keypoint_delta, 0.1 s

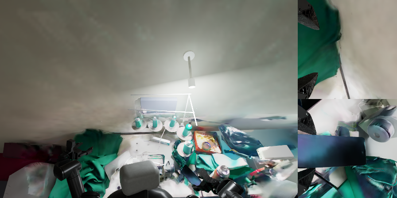R 333 1267 303, -31 88 37, 74 -2 67, 74. L -516 1110 535, 28 58 76, 94 0 -34, 92. Camera 1338, -2 73 68, 100 2 0

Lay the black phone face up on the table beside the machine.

R493498492529504506454505462
